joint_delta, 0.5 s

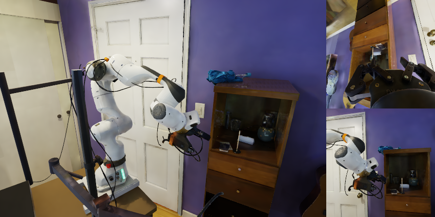R joints -81 -21 10 -144 71 123 -110, 316 -402 -248, 82 -3 -58, 4 100 0, 87. Camera -383 -922 184, 61 73 -31, 77 -64 0

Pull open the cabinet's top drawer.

R501672499601530489404485
